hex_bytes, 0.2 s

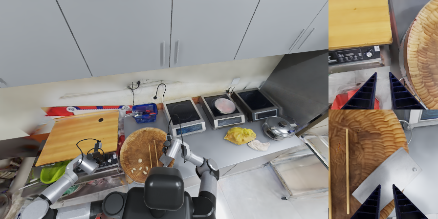R 54 1031 457, -9 91 42, 98 1 18, 24. L -441 1009 397, -3 84 54, 99 -4 12, 25. Camera 1239, 1 75 66, 100 -1 0

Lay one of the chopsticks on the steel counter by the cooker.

7FB58591D7FC67080CC4A8868069128D57256F3C50
